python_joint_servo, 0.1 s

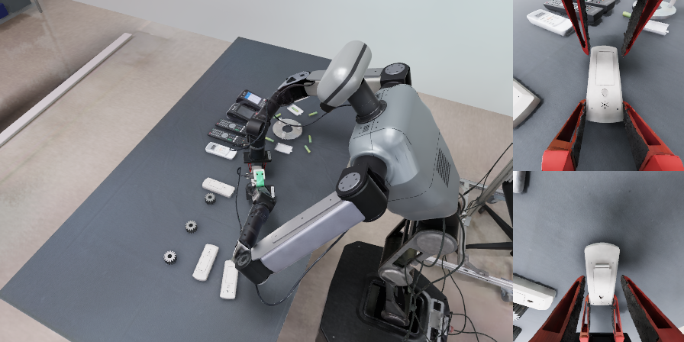R joints 20 166 -82 -22 -88 147, 405 -38 47, 0 0 -100, -87 -49 0, 45. L joints 2 144 -63 73 40 -38, 370 26 13, 38 -67 -64, -87 -49 -1, 49. Camera 25 835 1167, 26 -59 -76, -91 -40 0
right.servo_j([0.352, 2.905, -1.436, -0.388, -1.532, 2.558])
right.gripper.move(0.045)
left.servo_j([0.027, 2.513, -1.096, 1.274, 0.690, -0.664])
left.gripper.move(0.049)

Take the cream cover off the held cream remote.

right.servo_j([0.346, 2.911, -1.442, -0.396, -1.534, 2.563])
left.gripper.move(0.005)
